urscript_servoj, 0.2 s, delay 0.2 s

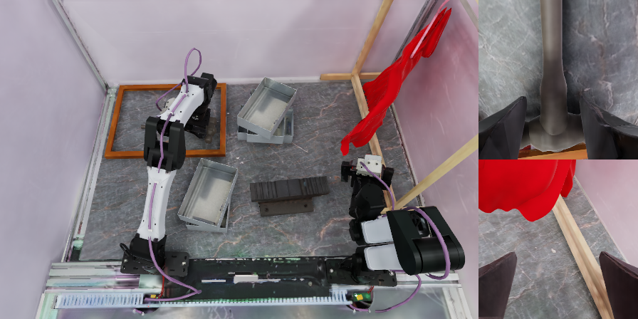R joints 8 80 1 77 25 -13, 310 -336 118, 96 -28 -5, -26 -94 24, 88. L joints -13 145 128 -74 -20 -99, 485 222 24, 6 33 -94, 100 -7 4, 55. Camera -165 30 998, 48 4 -88, 5 -100 -2
servoj([0.1474, 1.3906, 0.0121, 1.3374, 0.4358, -0.2285]) # right
rq_move(0) # right
servoj([-0.2197, 2.5284, 2.2286, -1.2852, -0.3533, -1.7319]) # left
rq_move(95) # left

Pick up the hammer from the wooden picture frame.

servoj([-0.2157, 2.5249, 2.2258, -1.2809, -0.3550, -1.7273]) # left
